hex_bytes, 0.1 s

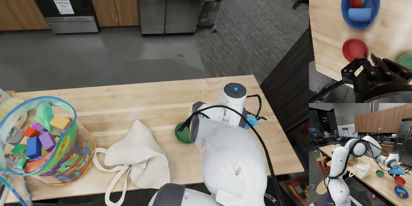R 327 766 352, 21 97 9, -89 23 -39, 25. Camera 826, 0 85 53, 100 0 0

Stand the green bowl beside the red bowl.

7DF8B57A28047FE7DE8B5
